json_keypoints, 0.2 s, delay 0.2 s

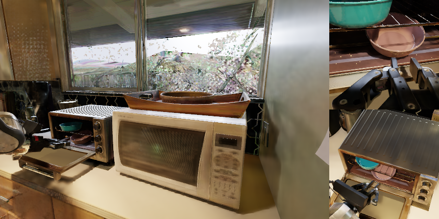R 484 233 105, 95 -8 -31, -8 -100 0, 25. Camera 35 -614 439, 86 47 -19, 48 -88 0
{"arm": {"points": [370.6, 241.9, 142.7, 486.2, 255.2, 105.4, 482.4, 209.9, 105.3]}}

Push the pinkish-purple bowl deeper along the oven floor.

{"arm": {"points": [415.6, 248.2, 139.8, 531.1, 261.5, 102.4, 527.5, 216.5, 102.4]}}
